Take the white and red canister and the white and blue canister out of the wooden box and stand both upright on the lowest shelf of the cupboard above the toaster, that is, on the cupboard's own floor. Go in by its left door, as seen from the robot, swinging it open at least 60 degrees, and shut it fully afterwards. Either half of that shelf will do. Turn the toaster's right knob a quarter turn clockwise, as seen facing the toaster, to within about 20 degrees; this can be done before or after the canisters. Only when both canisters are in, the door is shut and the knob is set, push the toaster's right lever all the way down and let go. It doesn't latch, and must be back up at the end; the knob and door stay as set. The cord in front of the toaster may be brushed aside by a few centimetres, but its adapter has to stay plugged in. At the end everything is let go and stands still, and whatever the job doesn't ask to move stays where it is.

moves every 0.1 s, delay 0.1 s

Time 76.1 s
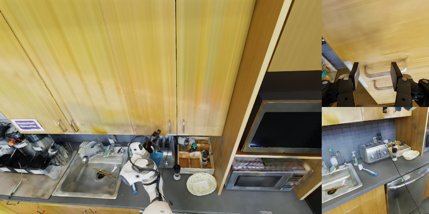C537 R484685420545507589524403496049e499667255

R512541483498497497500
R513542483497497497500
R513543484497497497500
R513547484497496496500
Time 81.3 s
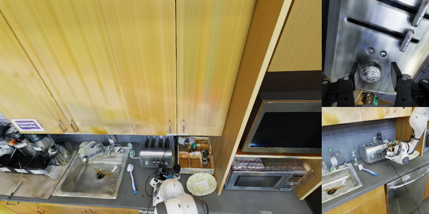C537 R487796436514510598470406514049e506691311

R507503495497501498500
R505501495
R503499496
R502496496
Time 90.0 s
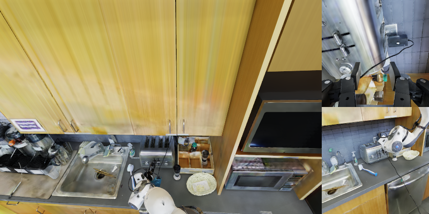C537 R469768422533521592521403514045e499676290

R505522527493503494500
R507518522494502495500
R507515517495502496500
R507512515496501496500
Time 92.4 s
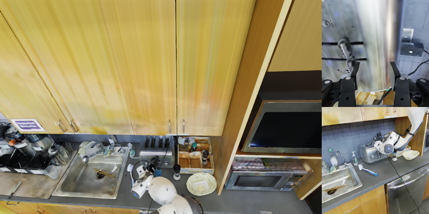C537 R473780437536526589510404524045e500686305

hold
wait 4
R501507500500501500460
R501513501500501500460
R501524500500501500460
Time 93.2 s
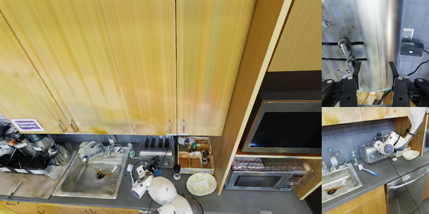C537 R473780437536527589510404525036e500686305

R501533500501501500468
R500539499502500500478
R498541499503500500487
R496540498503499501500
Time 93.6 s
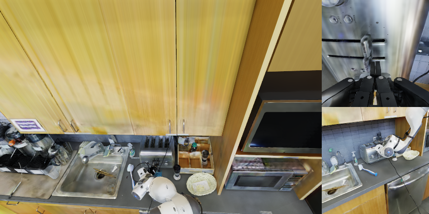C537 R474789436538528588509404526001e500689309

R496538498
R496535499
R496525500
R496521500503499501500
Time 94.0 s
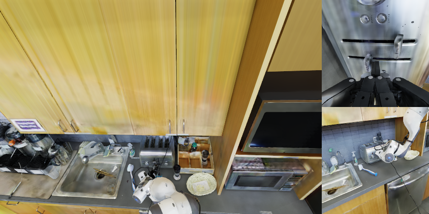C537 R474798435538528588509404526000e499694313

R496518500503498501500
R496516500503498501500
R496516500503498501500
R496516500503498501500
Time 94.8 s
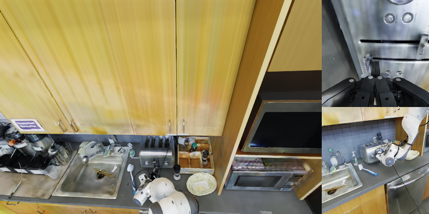C537 R474804434539527588510404525000e499697316

R496513500
R496513500
R496513500
R496513500
R496513500
R496513500
R496513500
R496504500
R496495500
R496479499
R496464498
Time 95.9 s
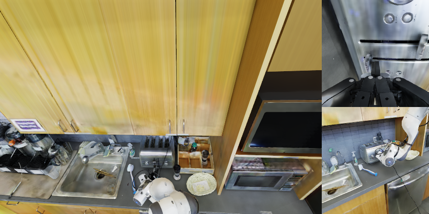C537 R474804434539526588510404525000e498697315

R495450495
R496442490
R491439473
R487440456
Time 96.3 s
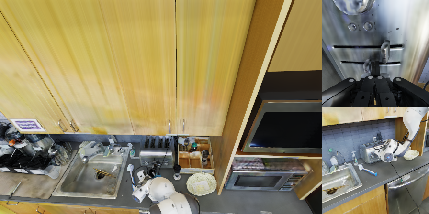C537 R472792436538525589510403523000e499691311

R482441443
R481440435
R483439432
R492454447
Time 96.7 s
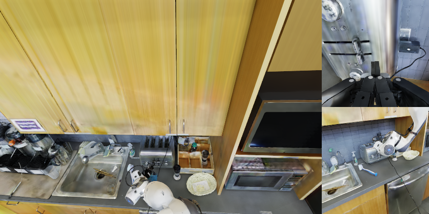C537 R465776425537527589511404524000e498681298

R493454448
R500469462
R503480473
R505489482
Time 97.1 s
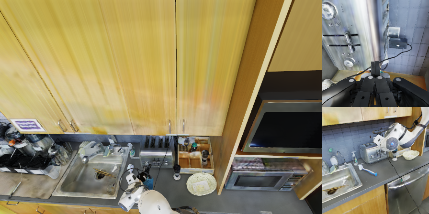C537 R461764414537526589511403524000e497674285

R506495488
R506497491
R505497492
R504496493
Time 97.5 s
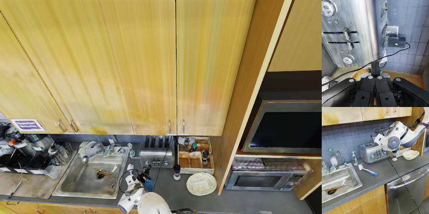C537 R461763412537526589510403524000e497672282

R503495495
R502496496
R501498498
hold
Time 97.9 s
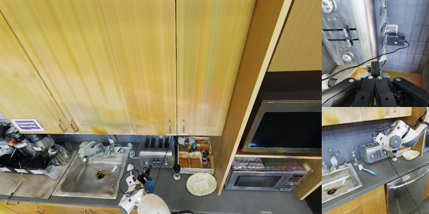C537 R462762410537526589510403524000e497672280

hold
R499502502
R499502502
R499502502
R499502502
R499502502
R499502502
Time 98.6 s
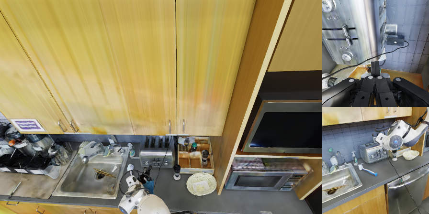C537 R462762410537526589510403524000e497671279

R499502502
R499502502
R499502502
R499501502
R499501502
R499500502
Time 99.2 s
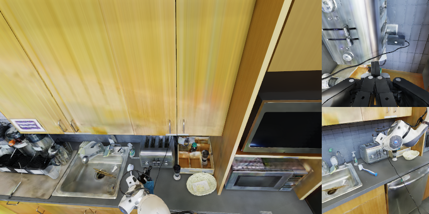C537 R462762410537526589510403524000e497671279

R499499502
R499499502
R499499502
hold
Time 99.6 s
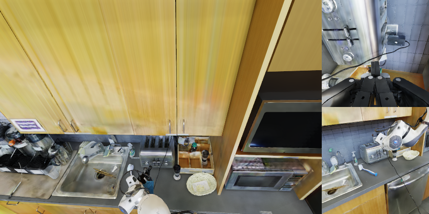C537 R462762410537526589510403524000e497672280

hold
hold
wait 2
R500499500500500499540
R500499500500500499540
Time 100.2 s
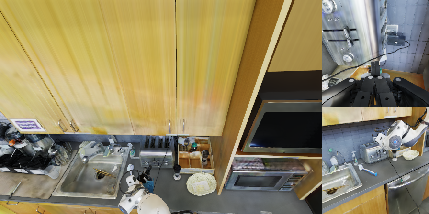C537 R462762410537526589511403524001e497672280

R500499500500500499540
R500499500500500499540
R500499500500500499540
R500499500500500499540
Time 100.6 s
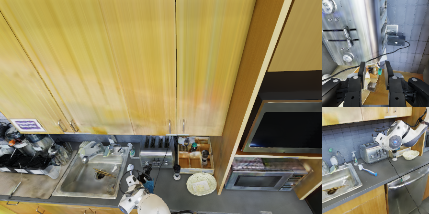C537 R462762410537526589511403524035e497672280

R500499500500500499540
R500499499500500499538
R500500499500500499528
R500500499500500500519
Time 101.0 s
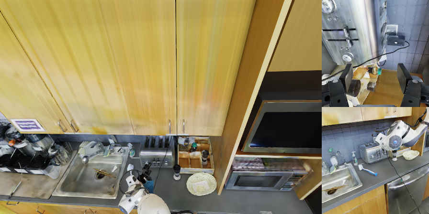C537 R462762410537526589510403524072e497672280

R500500499500500500510
hold
hold
hold
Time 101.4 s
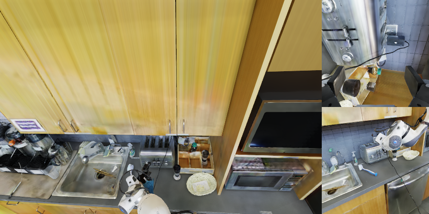C537 R462762410537526589510403524086e497672280

hold
hold
hold
hold
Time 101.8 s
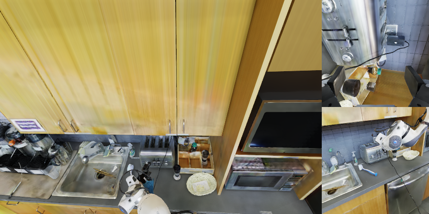C537 R462762410537526589510403524086e497672280

hold
hold
hold
hold
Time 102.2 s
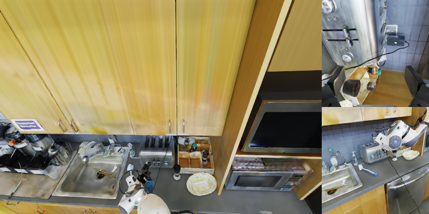C537 R462762410537526589510403524086e497672280

hold
hold
hold
hold
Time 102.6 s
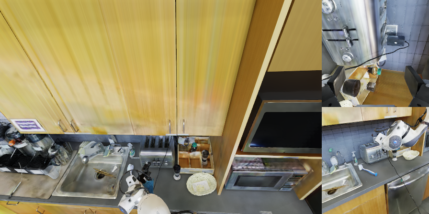C537 R462762410537526589510403524086e497672280

done
